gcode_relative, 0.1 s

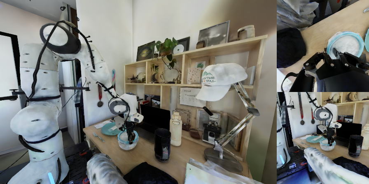R 413 -92 87, 1 5 -100, 29 96 5, 35. Camera 89 -570 505, 64 76 -12, 77 -64 0

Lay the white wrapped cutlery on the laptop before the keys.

G91 G1 X-0.4 Y-0.2 Z0.0 A0.0 B0.0 C0.0 S34.1
